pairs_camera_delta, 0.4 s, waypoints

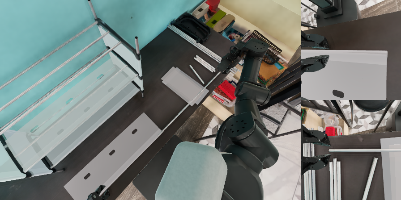R 505 -208 1094, 5 29 96, -70 -67 24, 24. L -252 501 861, 10 6 99, -69 -71 11, 16. Camera 996, 0 -34 -94

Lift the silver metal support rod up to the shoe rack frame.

R: position x=+1 y=-1 z=+7 rotation rx=-0.2 ry=+0.3 rz=-0.1 grip=+1 | L: position x=+1 y=+0 z=+0 rotation rx=-0.1 ry=+0.1 rz=-0.1 grip=-16
